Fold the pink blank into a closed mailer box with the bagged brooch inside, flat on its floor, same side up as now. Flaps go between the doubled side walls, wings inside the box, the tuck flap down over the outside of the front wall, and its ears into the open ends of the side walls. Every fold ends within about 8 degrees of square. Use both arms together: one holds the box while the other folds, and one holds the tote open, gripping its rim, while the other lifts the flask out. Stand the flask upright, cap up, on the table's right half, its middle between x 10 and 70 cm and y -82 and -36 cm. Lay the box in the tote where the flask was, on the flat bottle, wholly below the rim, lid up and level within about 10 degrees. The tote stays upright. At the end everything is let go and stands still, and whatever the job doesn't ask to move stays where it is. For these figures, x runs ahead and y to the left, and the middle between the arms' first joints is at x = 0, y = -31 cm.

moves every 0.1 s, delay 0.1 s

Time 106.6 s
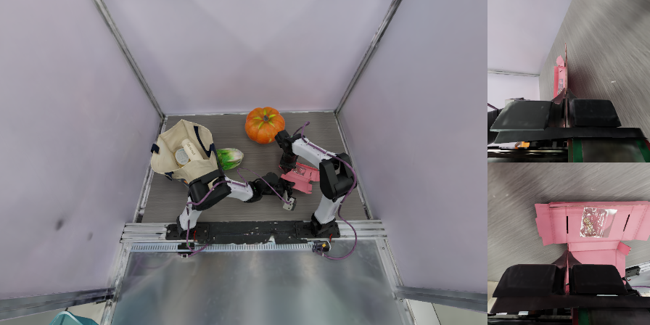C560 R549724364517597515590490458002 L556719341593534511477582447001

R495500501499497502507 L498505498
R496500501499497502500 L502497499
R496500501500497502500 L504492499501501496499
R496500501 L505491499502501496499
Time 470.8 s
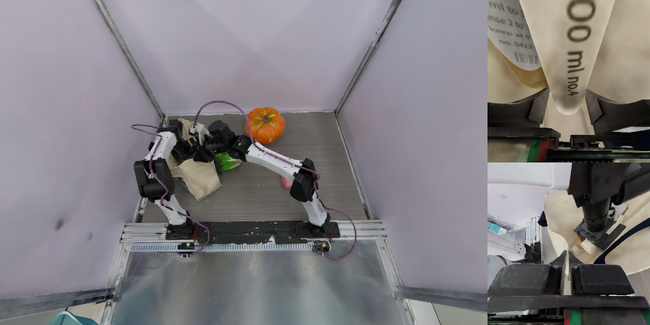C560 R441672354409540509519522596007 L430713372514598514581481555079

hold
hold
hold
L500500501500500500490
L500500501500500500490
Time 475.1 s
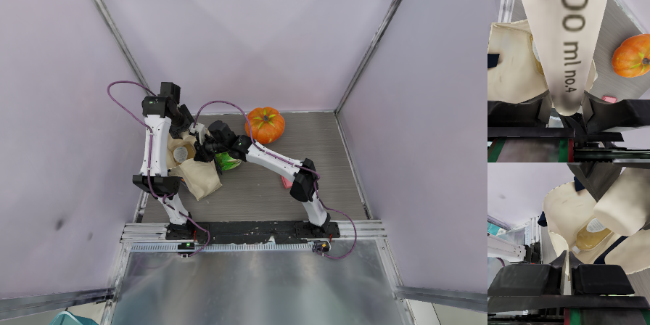C560 R441672354409540510519521596007 L433661381491588547587484547058

L497486516510498504490
L498489514509498502490
L499488514509499501490
L500488513509499501490
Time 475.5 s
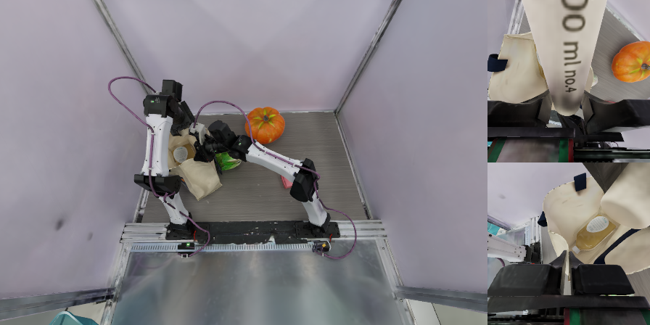C560 R441672354409540510519521596007 L432659383486586549587487547058

L501488513509500500490
L502489512508500500490
L502490508507500500490
L502492504505500500490
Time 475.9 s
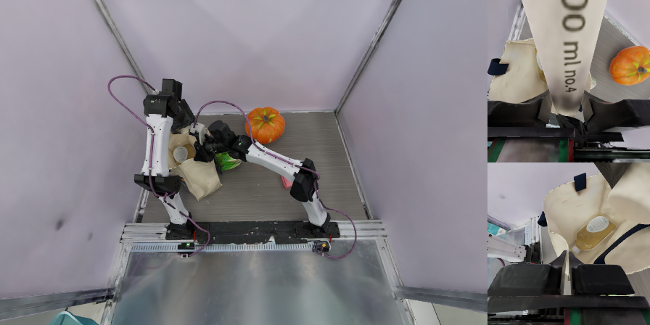C560 R441672354409540510519521596007 L432658385485583553587485547058

L501495501
L500497498
L499498497
L499498496
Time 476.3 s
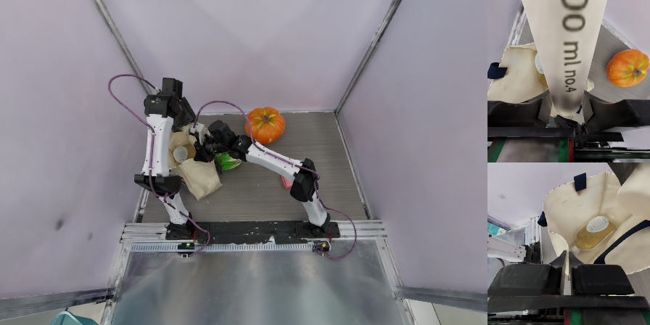C560 R441672354409540510519521596007 L432657387485581556587484546058

L499499495
L499500496
L499501497
L499504498
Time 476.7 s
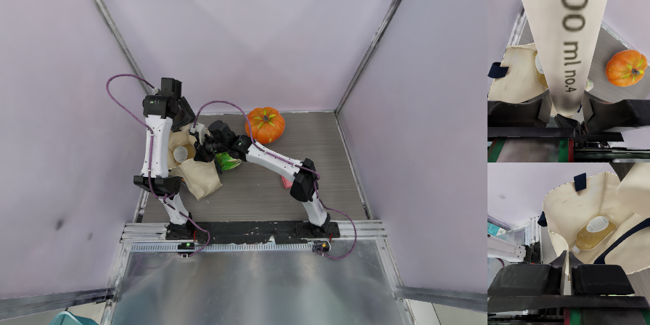C560 R441672354409540510519521596007 L432655387485580558587483546058

L499505499
L500505500
L500503500
L500502500
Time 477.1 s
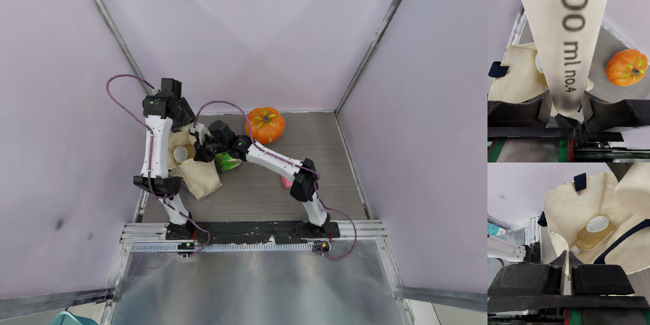C560 R441672354409540510519521596007 L432656386485581557587483546058

L500502500
L501502500
L501502500
R501499498 L500502500
R502496497 L500502500
R505496496
R507496495
R507497495
R509497493
R510497492
R509497492
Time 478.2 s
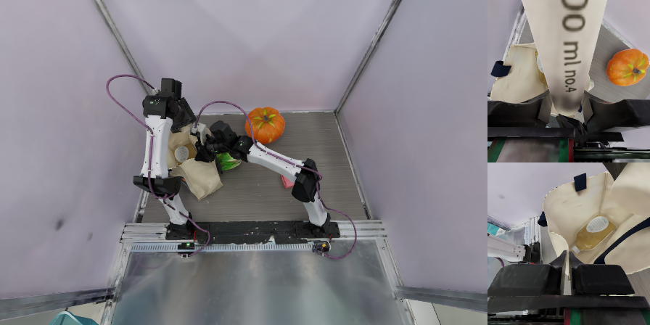C560 R443672354409540511521521596007 L432656386485581556587483547058

R508498491
R507499490
R506500490
R504500490498497499494
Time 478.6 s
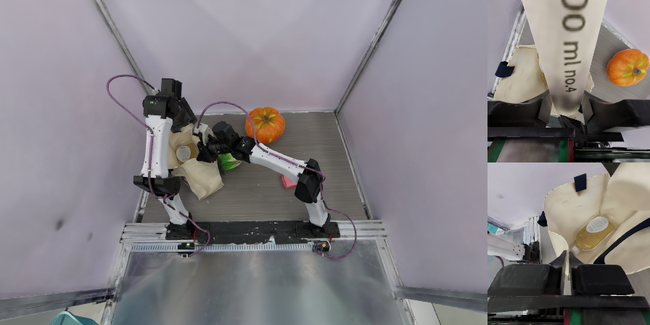C560 R445672354409540512522520595007 L432656386485581556587484547058

R502500490498497499494
R502499490498497499494
R502499490498497499494
R502499490498497499494
R502499490498497499494
R502499491498497499494
R502499491498497499514
R501499491498497499512
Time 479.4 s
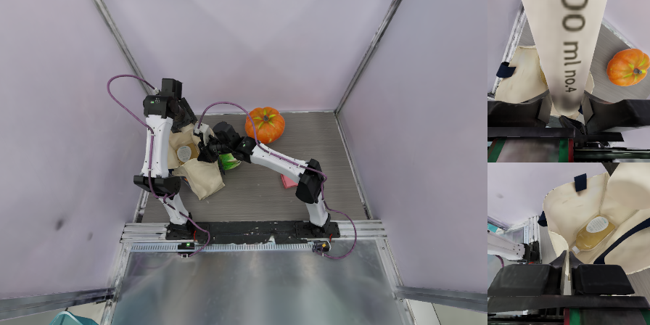C560 R445672354409540513522520595007 L432656386485582556587484547058

R501500492498497500510
R497498494499497502500
R495498494499496502500
R495498494499496502500
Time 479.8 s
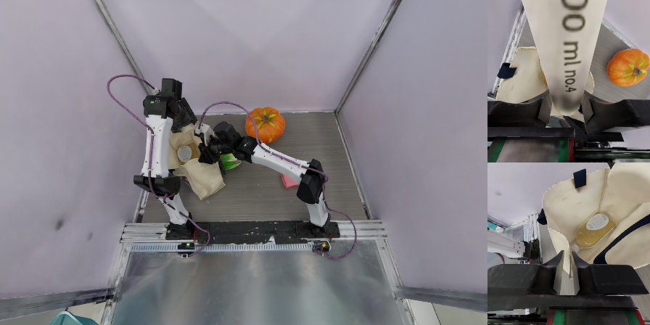C560 R447672353410543513523520595018 L432656386485582556587484547058

R494498494499496503519
R494497494499496503519
R494498495499497503514
R493499496499497503500
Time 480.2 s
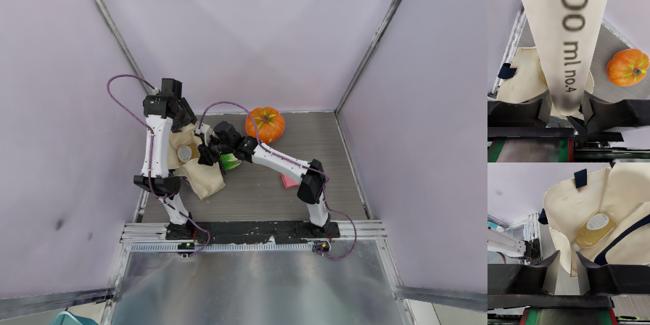C560 R448672353410543512523520595035 L432656386485581556587484547058

R493499496499497503500
R493499496499497503500
R493485497499497503500
R493471499499497503500
R501462501499499503505
R505457503500501505505
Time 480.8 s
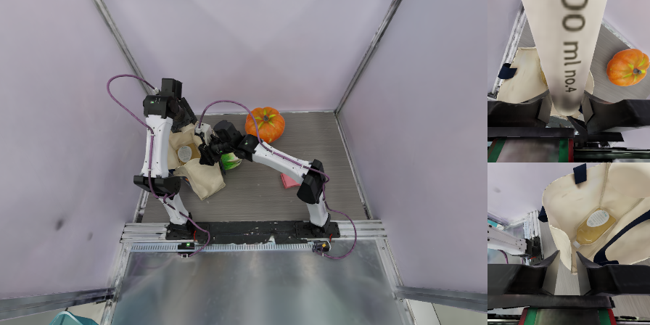C560 R450671353413548512525522594036 L432656386485581556587484547058

R514459503502505507500 L512499501503504500490
R523461502503508508500 L524498502507507499490
R533464501503511508500 L534497503510511499490
R525467501503509509500 L528494501510509499490
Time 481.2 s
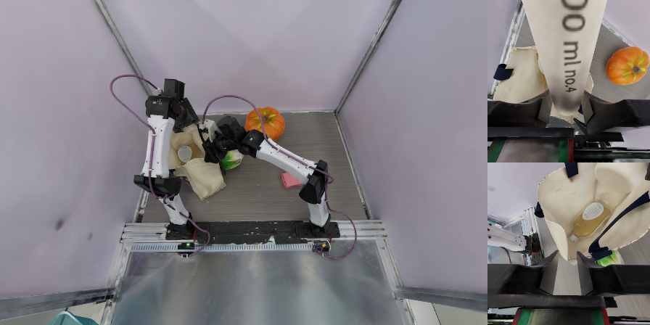C560 R458668353417553517532521592039 L436658386487581557589484543058

R521471504503509510500 L527487503513509499490
R515467505505509513500 L528487505515509499490
R520466503506510513500 L533491504516510499490
R510456505508507516500 L527492504513509500490
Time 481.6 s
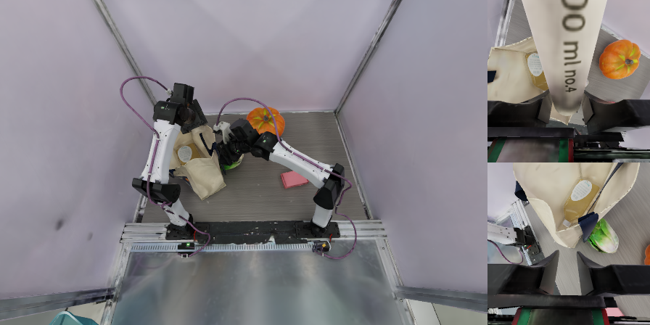C560 R473673353426562525546521586039 L445658386494577564592480534058

R509452506509508517500 L527491506514509500490
R511456507509509517500 L527491509516509500490
R518465507508511515500 L531495507517511500490
R508463508508508516500 L525493505514509500490
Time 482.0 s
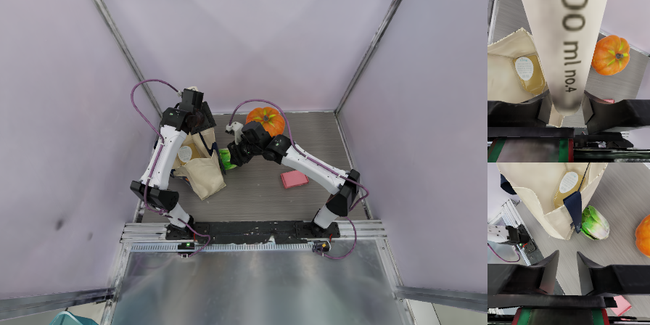C560 R485672353431564534557519580039 L454659387501572570594476523058

R507460510509508516500 L527490507516509500490
R509463510509508515500 L527490509517509500490
R517469509508510514500 L532495507518511500490
R508467509508507514500 L526494505515510500490
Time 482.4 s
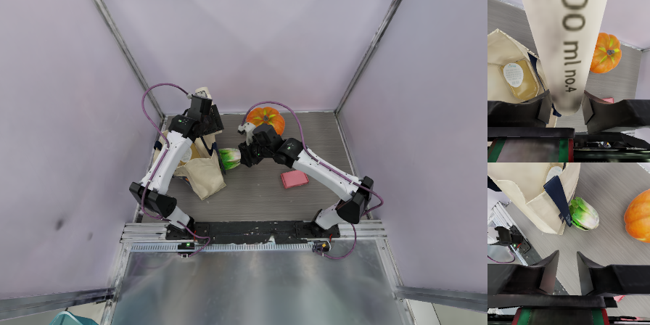C560 R496673353437565542566516573039 L463661387507565575596475513058

R509465510509508515500 L527493507517510499490
R509467511509508514500 L528492509518510499490
R518473511508511513500 L534495507519511498490
R508469511509508514500 L529491506516510498490
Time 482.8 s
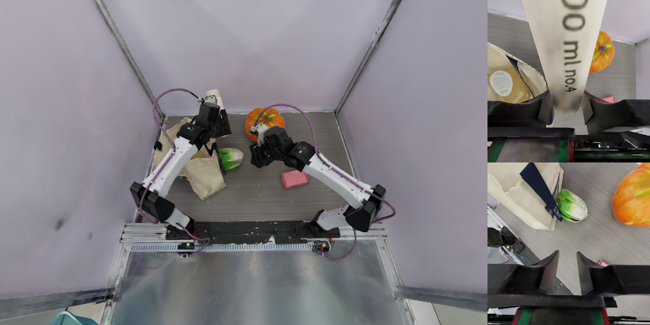C560 R508674353444566549575514565039 L472665387515559579597475501058

R508469511509508514500 L529492507517510498490
R509471512509508513500 L529492508519510497490
R517475513509510512500 L535498506520512497490
R508473514510508512500 L529495504516510498490
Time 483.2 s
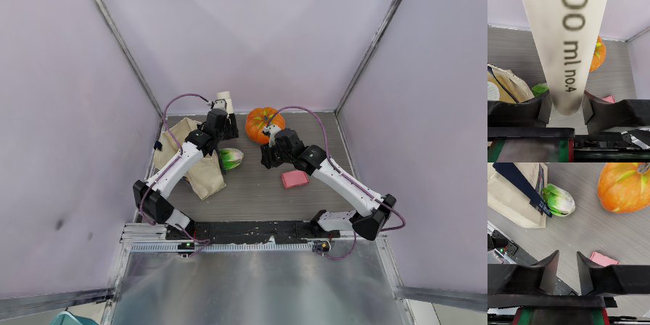C560 R519675353452568556582513556039 L481669388523552582596475490058

R509472514510508512500 L531492505518510497490
R510473515510508512500 L532491507519510496490
R519477516509510511500 L537501507520512496490
R509475515510507511500 L531501504516510498490
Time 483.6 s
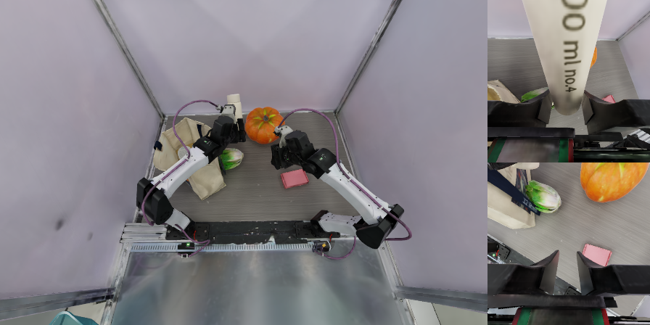C560 R531676353461569561588510545039 L490672389531543585594475478058

R509474516511507511500 L533502506516511497490
R510476517511507510500 L536505508517512497490
R519479518511510509500 L541513507517514497490
R510476519512507510500 L534512504514512498490
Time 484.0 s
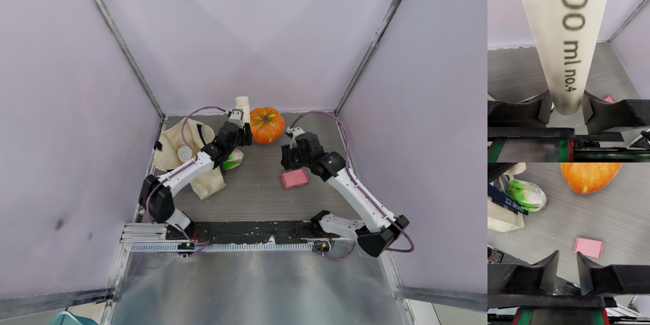C560 R542678352470571564594509534039 L498676390538534586592478468058

R510476519513506509500 L535512502515512498490
R513477521513507508500 L536508502517513497490
R521479522512509507500 L541510503519514496490
R511477522513505507500 L534508501515512496490
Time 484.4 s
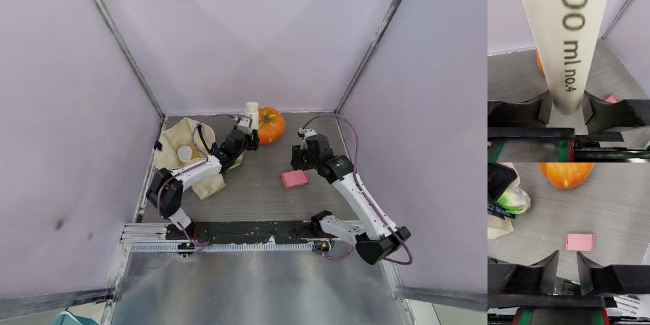C560 R553680352480572567598508521039 L507684390546528585589481458058

R512477522514504506500 L533510500515513497490
R514479523514504505500 L533508499516513496490
R523481524514506504500 L538510500518514495490
R513478525514503505500 L531508497515512496490
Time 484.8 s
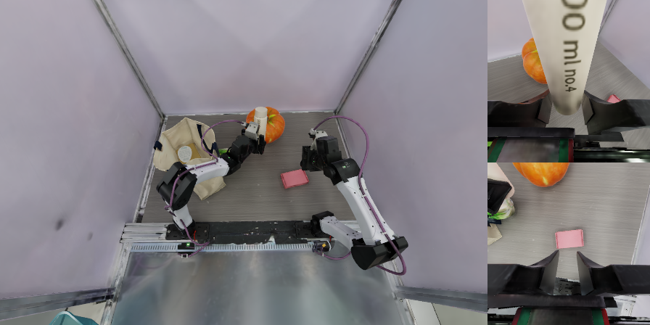C560 R564682352491573568600505507039 L516692392553521582585485449058

R511479526515501505500 L531512495515513497490
R513480527515501504500 L531509495516513496490
R522483527515504503500 L536510496518514495490
R515478529516502503500 L529507495515512496490
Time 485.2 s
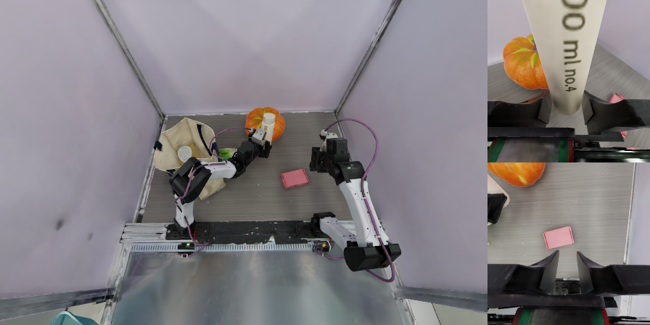C560 R575685351501575566600503495039 L524701392560515578580489441058

R515478531517501502500 L529505494515513495490
R517480533518501501500 L530499496517513494490
R525483534517503501500 L534499498520514492490
R519479536519501500500 L529495498517512493490
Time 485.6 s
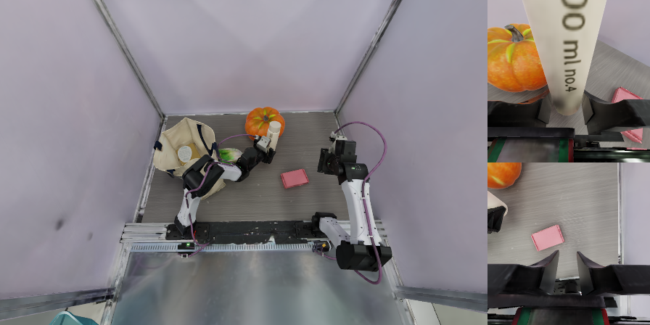C560 R585689349510577563599501483039 L531712392567512573574493433058

R520477540520500499500 L523494496515510493490
R521479542520499498500 L517487496513507493490
R524481542520500498500 L515483498513506492490
R525480541519501497500 L513486497512505493490
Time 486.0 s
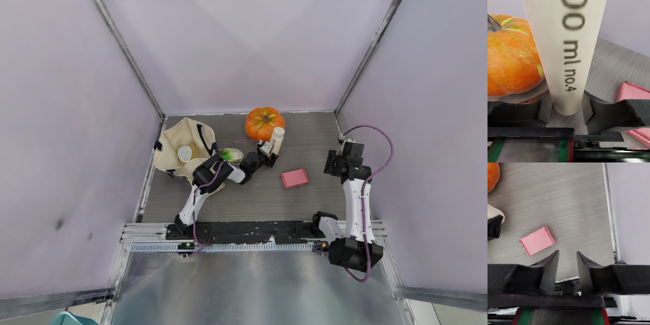C560 R594692348518578561596499473039 L535720392571508570570496429058

R514476542520497497500 L511486496510505494490
R506472543521495497500 L510488496509505494490
R501470542521493498500 L509488497509504494490
R499470541520493498500 L509489497509504494490
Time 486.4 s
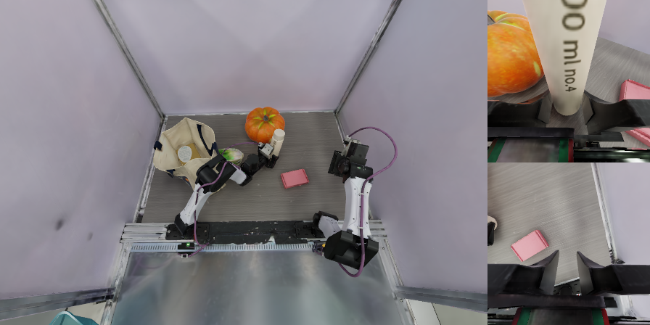C560 R599694349522578559595497468039 L536723392572506570570497428058

R499469540520493498500 L508490496509504495490
R499469540520493498500 L508489496508504495490
R500470538519494498500 L508487496508504495490
R501471535518495498500 L508487496509504494490
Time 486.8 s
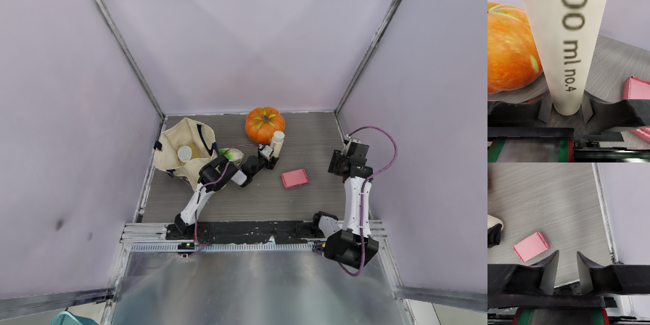C560 R599694350520576562595499470039 L536727392572506570570497428058

R503472530516497497500 L508489496508504495490
R505474525515498496500 L507489496508504495490
R505476520512499496500 L507489495507504497490
R505482515510500497500 L506489495506504497490
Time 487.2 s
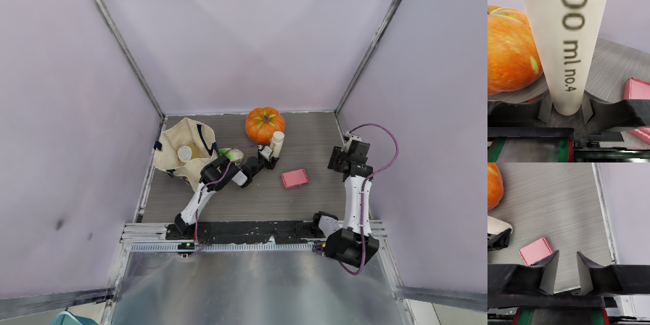C560 R598691355518571568596502473039 L537727392572502570570497428058

R504487510507501497500 L506489495506504498490
R503493506504501498500 L506489495505504498490
R502497502 L506489495506504498490
L506489495505504498490
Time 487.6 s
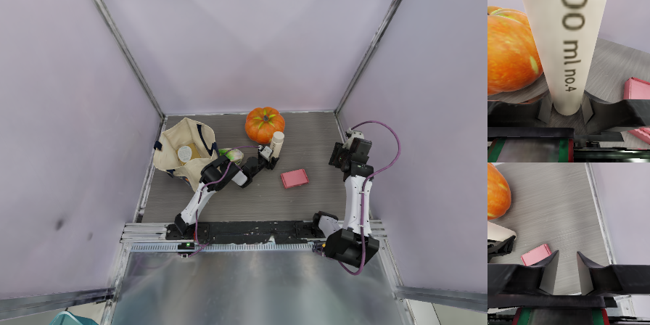C560 R599687359519566573596502474039 L537727392572502569569498428058

L505490496504503497490
R500501498 L503491498503502498490
R500501498 L501494500
R500501498 L499497501
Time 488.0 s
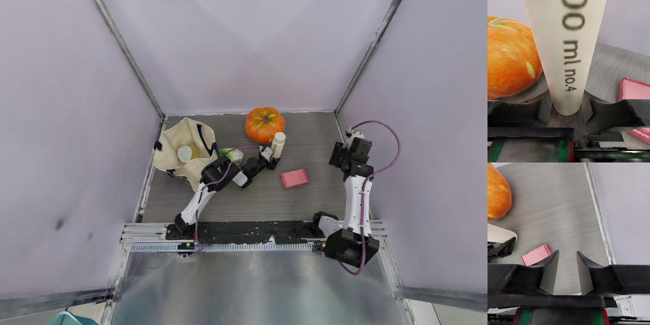C560 R599687359519565573596502474039 L538725391575498567567499425058

R500501498 L499499501
R500502498
R500502498
R500502498
R500502498
R500502499
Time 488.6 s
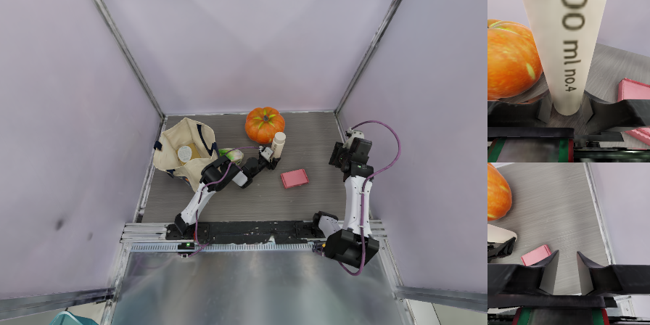C560 R599686359519565574596501474039 L539724391575497566566500425058

R500502499
R499502499
R499502499
R499502499
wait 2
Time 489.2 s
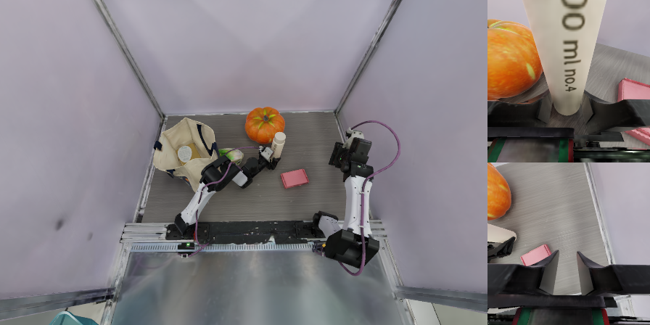C560 R599686359519565573596501474039 L539724391575497566566500425058

L499504501
L499507501
L499510501
L499513500
L500514500
L500514500
L500511501
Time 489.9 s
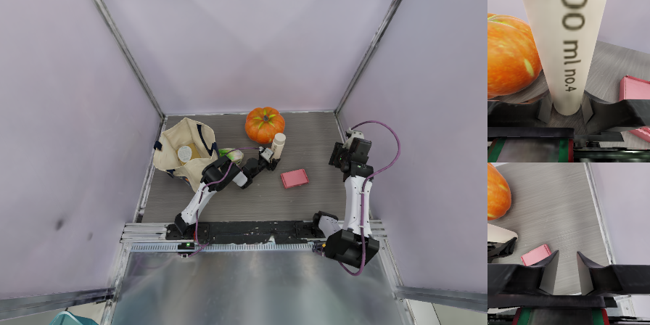C560 R599687359519565573596501473039 L538727390575499566566500425058

L500510501
L500510501
L500510500
L499510500
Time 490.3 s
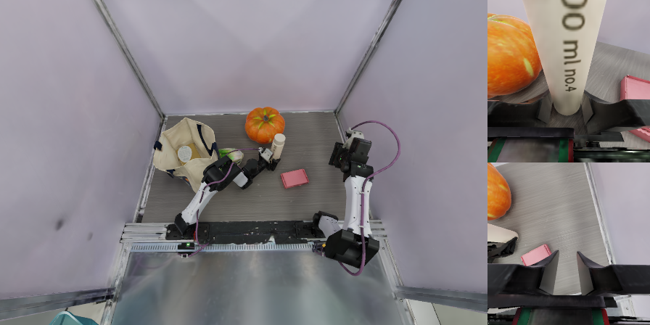C560 R599687359519565573596501473039 L539727391575497566566500425058

L499510500
L499510500
L499509500
L499509499
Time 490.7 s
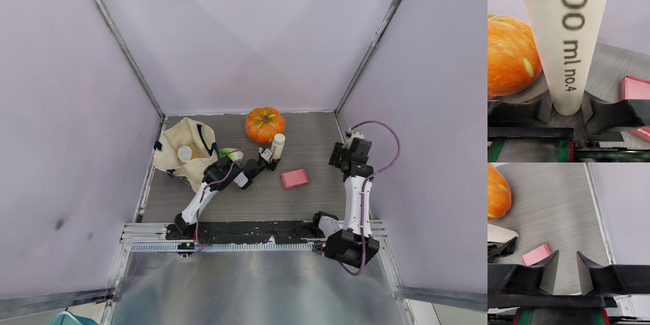C560 R599687359519565573596501473039 L539727391575495566566500425058

L499509499
L499509499
L499509499
L499509499
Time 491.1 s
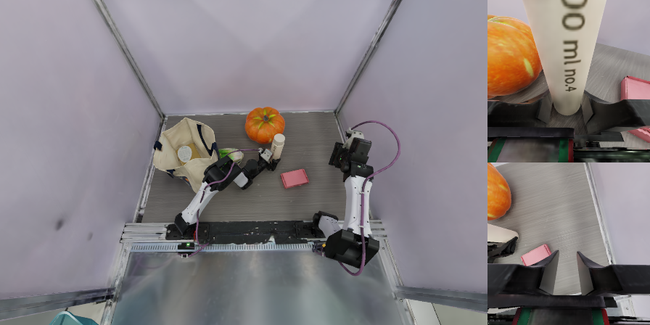C560 R599687359519565573596501473039 L539727391575495566566500425058

L499509499
L499509499
L499508499
L499508499
L499508499
L499508499
L499508499
L499508499
L499508499
L499508499
L499508499
L499507499
L499507499
L499507499
L499507499498500502504
L499506499
L499505499498500502514
L499505499498500502507
L500502499499500501517
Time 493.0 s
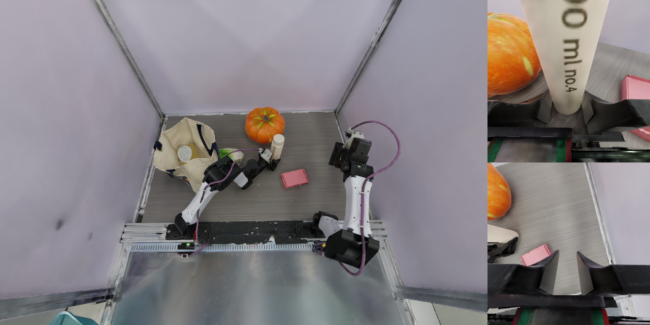C560 R599687359519565573596501473039 L538730391575499567567500425064

L501485501503500496509
L498474498503500496515
L495462496503500496508
L489451490503500496509
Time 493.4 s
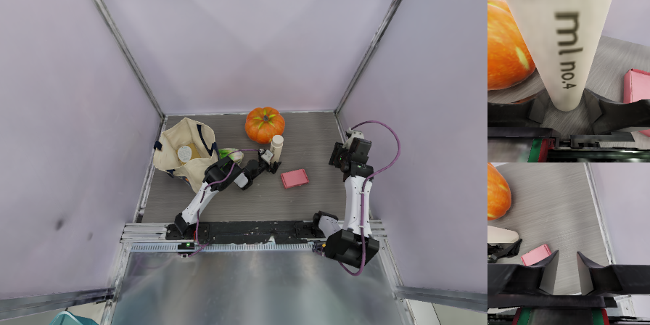C560 R599687359519565573596501473039 L538732390575501566566500425081

L484441486504500496500
L480432481506500494500
L477425479508500491500
L481433473505503496500
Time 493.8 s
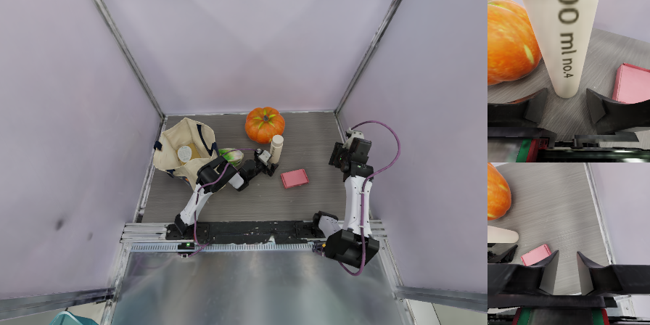C560 R599687359519565573596501473039 L532727384575509566566500425086

L487445469502506502500
L496456468499509508500
L501467465497511512500
L508477463495514516500
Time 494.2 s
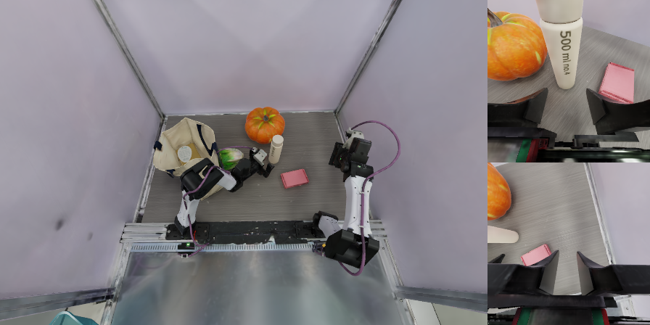C560 R599687359519565573596501473039 L526717376575516564564501424086

L509486462493515518500
L513487467493515519500
L519480473494515517500
L525474477495515515500
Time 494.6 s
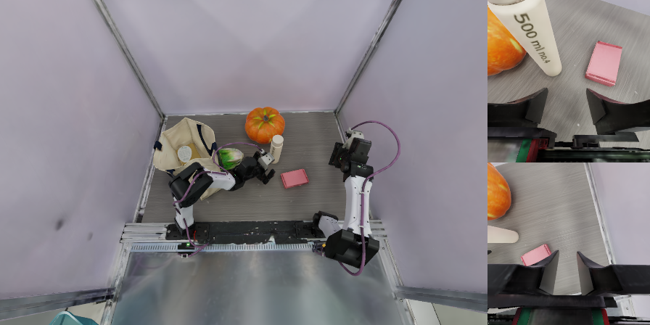C560 R599687359519566573596501473039 L527720365576541551555504416086

L528473478494515515500
L531475480494514515500
L533481482493514517500
L535492483491514519500
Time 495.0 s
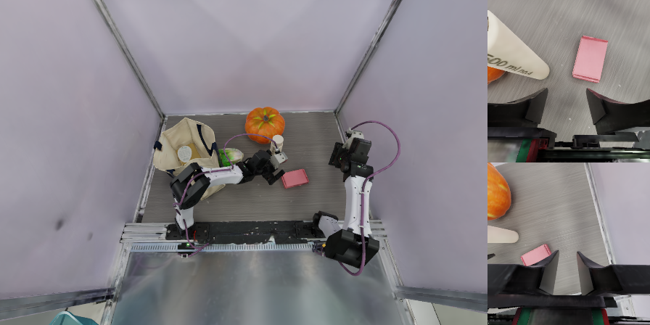C560 R599687359519566573596501473039 L535715360572558538544505410086

L535501483489515521500
L535500486489514520500
L533497488490513517500
L526494488492512514500
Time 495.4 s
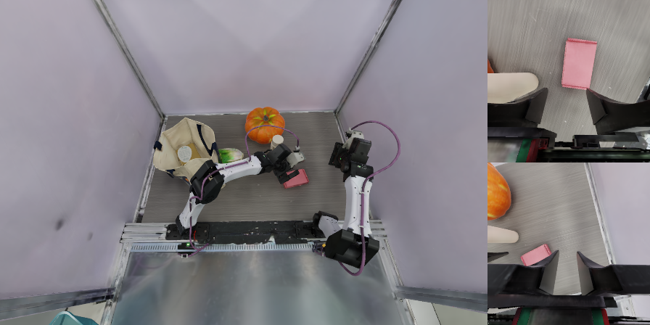C560 R599687359519566573596501473039 L547717358561576524533503406086

L515499488494509509500
L507504489496507505500
L505505491498506501500
L511500497500505497500
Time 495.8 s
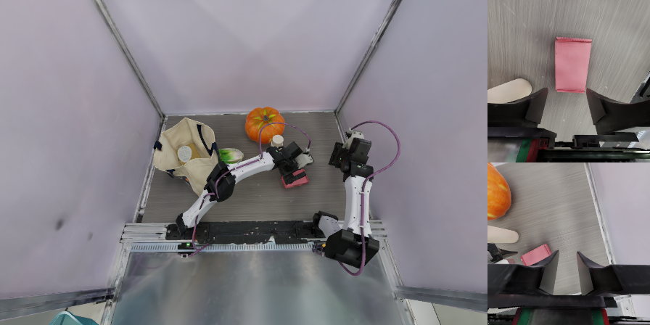C560 R599687359519566573596501473039 L550721356550586514527500404086

L517495500502505494500
L519492501502504493500
L521490501503504492500
L522489501503504492500
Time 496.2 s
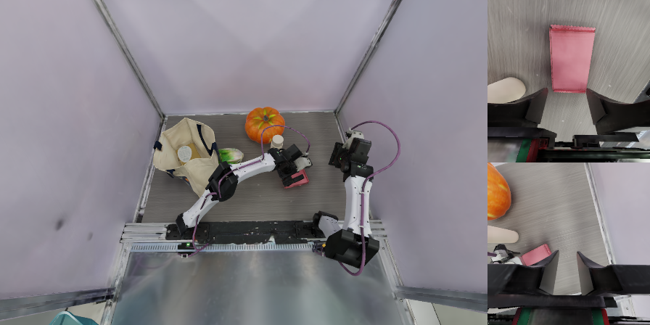C560 R599687359519566573596501473039 L549726355546588511527499404086

L522489501503504491500
L521486502503504491500
L520484503503504491500
L520482503503504490500
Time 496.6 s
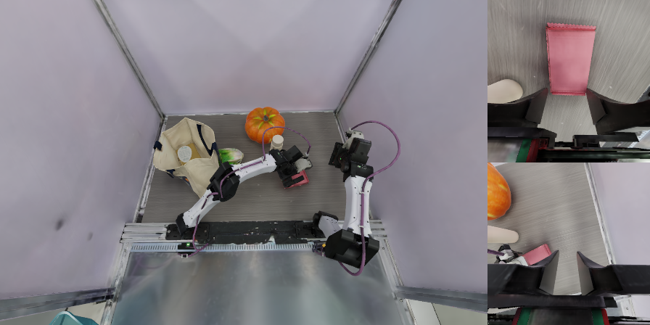C560 R599687359519566573596501473039 L549728354545589511526498403086

L520482503503504490500
L520482503503504490500
L520482504504504491500
L519482504504503491500
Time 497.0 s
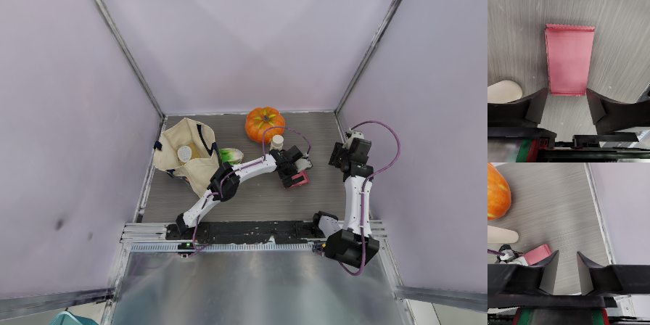C560 R599687359519566573596501473039 L550728354546588510525498403086

L517484504504502492500
L510491502502501495500
L505495501
L501496501
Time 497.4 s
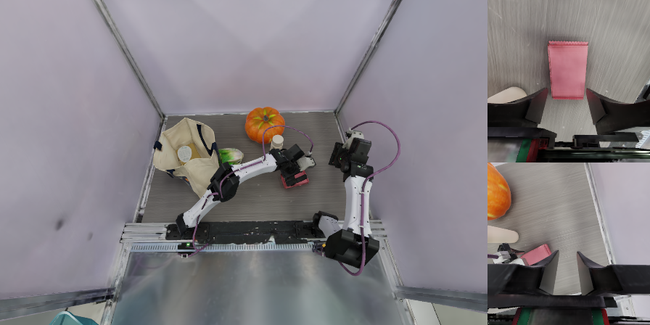C560 R599687359519566573596501473039 L554725355552585511523499403086

L500497501
L499498501
L499498501
L499498500
L499498500
hold
hold
L499498500
L499498500
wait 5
L499502500
L499505499
L499505499
L499508498500501500500
L499511498
L498511498
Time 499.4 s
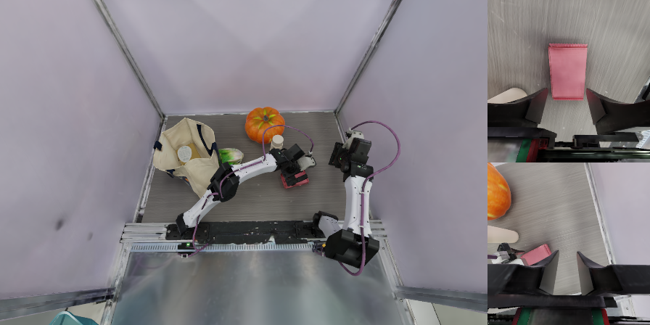C560 R599687359519566573596501473039 L555724355553584511522499403086

L498513497
L499513498
L500511498
L500511499
